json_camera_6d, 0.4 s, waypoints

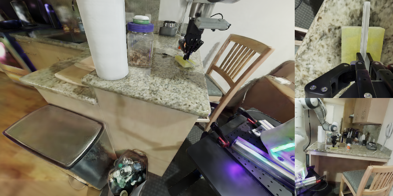R 210 -220 571, -7 75 66, -97 11 -23, 8. Camera 238, 6 -74 -66
{"arm": {"position": [0.210, -0.220, 0.571], "rotation": [0.245, 0.655, -0.714, -0.967, 0.114, -0.227], "gripper": 0.008}}

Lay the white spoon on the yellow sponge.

{"arm": {"position": [0.214, -0.219, 0.571], "rotation": [0.244, 0.659, -0.711, -0.968, 0.122, -0.219], "gripper": 0.036}}
